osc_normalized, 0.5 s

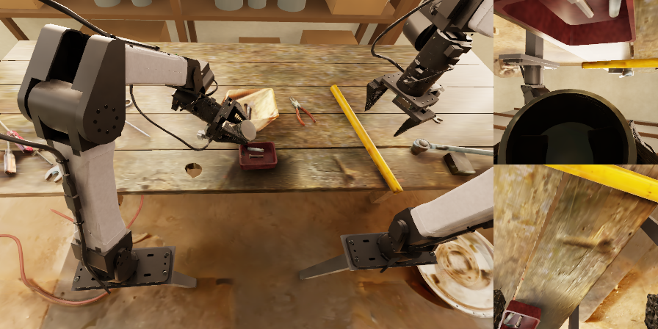R 270 -310 177, -4 7 -100, -92 -40 1, 93. L 293 21 111, -37 -83 -42, 92 -39 -2, 54. Camera -70 56 560, 51 -6 -86, -7 -100 3

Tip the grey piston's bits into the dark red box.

[0.000, 0.000, 0.000, 0.000, 0.000, 0.000, -1.00, 0.143, 0.289, -0.025, 0.298, -0.182, -0.076, 0.72]
